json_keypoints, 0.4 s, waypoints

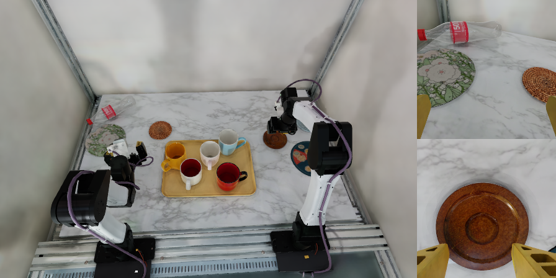R 443 -312 61, 25 -1 -97, -2 -100 0, 51. L 363 333 104, 96 20 -21, 22 -97 10, 93. Camera -166 36 897, 57 -4 -82, -5 -100 1
{"right": {"points": [412.5, -311.0, 177.5, 443.6, -276.1, 61.4, 442.4, -347.4, 61.5]}, "left": {"points": [248.7, 308.8, 129.0, 376.1, 277.9, 109.2, 350.8, 387.4, 98.0]}}

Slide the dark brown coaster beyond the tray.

{"right": {"points": [413.7, -311.9, 140.1, 445.0, -277.4, 24.0, 443.7, -348.1, 24.1]}}
